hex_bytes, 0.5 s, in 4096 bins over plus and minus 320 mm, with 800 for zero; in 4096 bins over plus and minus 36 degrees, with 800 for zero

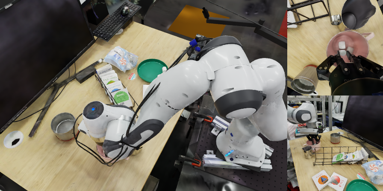R -158 974 401, 0 100 3, 34 3 -94, 34. Camera 1030, 1 82 58, 100 -1 0

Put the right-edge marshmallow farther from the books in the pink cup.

8358197377D28748039CB
